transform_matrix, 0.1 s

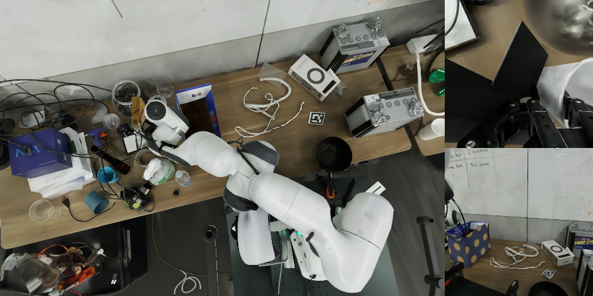R 580 617 87, 35 20 -92, 94 -12 33, 27. Camera 74 339 1309, 25 -1 -97, -7 -100 0
matrix: 0.043 0.937 0.346 0.580 0.972 -0.119 0.202 0.617 0.231 0.327 -0.916 0.087; gripper: 0.027

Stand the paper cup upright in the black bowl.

matrix: 0.046 0.937 0.346 0.582 0.973 -0.120 0.198 0.616 0.228 0.327 -0.917 0.087
